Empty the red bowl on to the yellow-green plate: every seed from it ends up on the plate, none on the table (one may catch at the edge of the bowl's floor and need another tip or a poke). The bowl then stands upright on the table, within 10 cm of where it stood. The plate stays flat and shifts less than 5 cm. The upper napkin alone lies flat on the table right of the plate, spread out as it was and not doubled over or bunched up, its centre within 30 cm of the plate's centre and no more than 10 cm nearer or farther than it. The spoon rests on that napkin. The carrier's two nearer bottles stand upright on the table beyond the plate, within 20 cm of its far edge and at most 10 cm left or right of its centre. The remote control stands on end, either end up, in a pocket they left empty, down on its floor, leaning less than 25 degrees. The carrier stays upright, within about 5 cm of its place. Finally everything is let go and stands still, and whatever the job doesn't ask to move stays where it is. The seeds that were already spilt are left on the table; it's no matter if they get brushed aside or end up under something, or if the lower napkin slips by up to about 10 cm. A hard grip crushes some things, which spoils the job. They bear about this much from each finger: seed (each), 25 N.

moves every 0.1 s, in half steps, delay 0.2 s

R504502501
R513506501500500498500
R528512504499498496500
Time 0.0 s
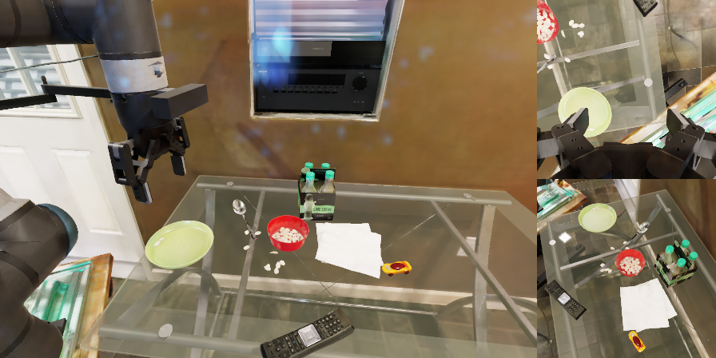C530 R458553347500600500469500405085

R546522506500498492500
R566532510499496488500
R583544515499496486500
R598556520498494482500
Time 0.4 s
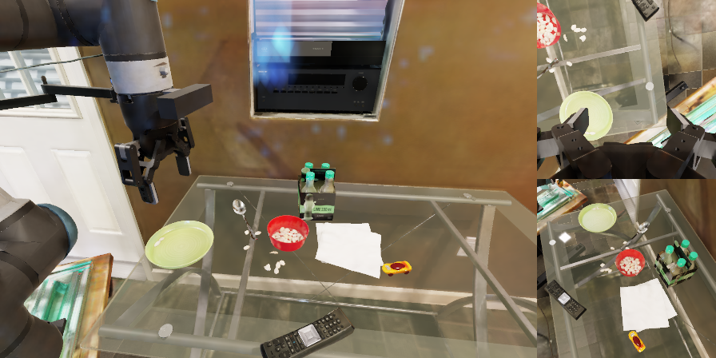C530 R461554347502600500469501405085

R610566525500494480500
R621576529499494476500
R626584536500492473500
R630590542500492471500
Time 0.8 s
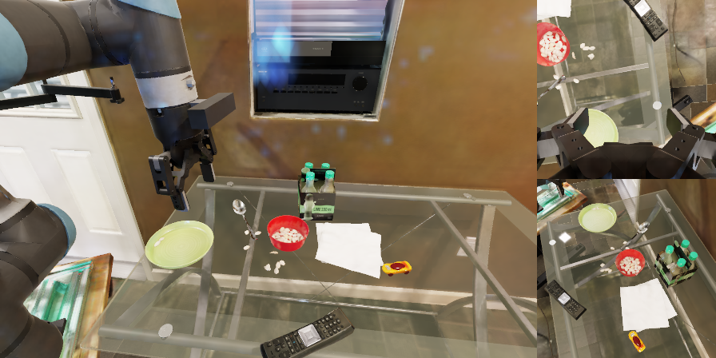C530 R473559349510600500472503404085

R629596548500492469500
R626600553501490469500
R619604558501490467500
R610608562501490467500
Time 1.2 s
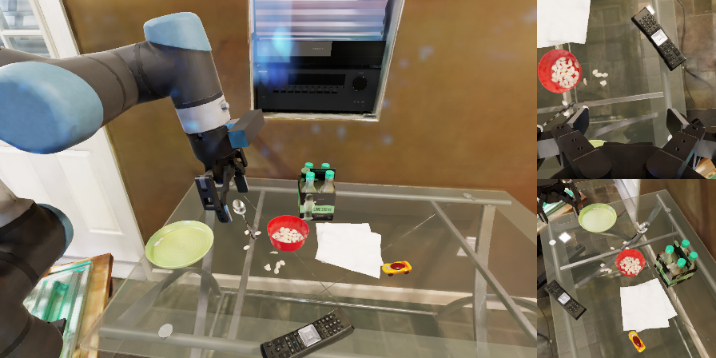C530 R489569354522598500475506403085

R600608564503490465500
R588608567503490465500
R574606568505490464500
R560604569505490466500
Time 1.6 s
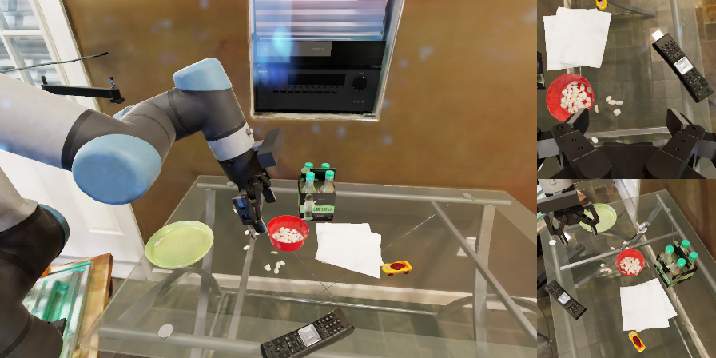C530 R503581361536593502480510402085

R547598568505490466500
R533594567505492468500
R522586563505492468500
R511580559508492470500
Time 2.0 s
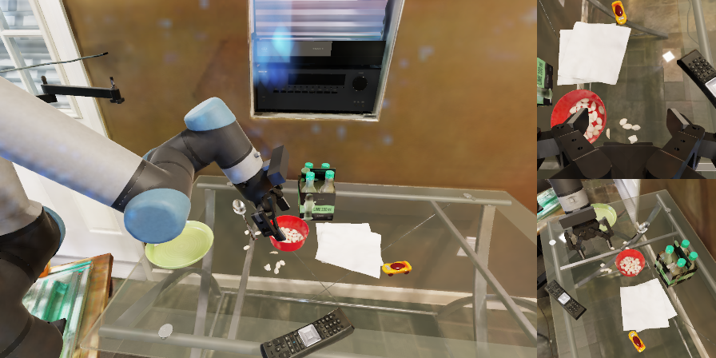C530 R512592369550587506486514402085

R500572555508492470500
R493564551507492474500
R485556546507492476500
R482550539506494478500
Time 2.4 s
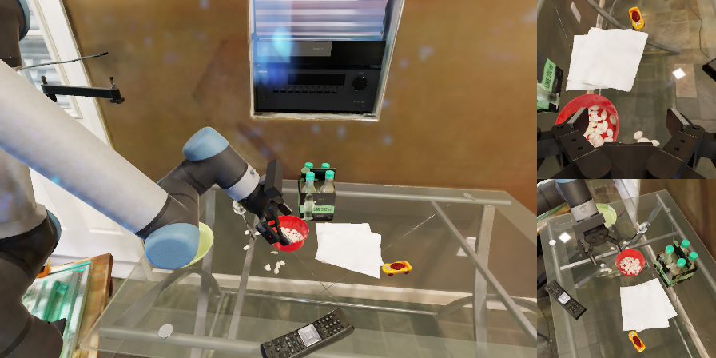C530 R515601376561579510492519402085

R479542533504494481500
R479536527505496485500
R480528521504496489500
R485522514502498491500
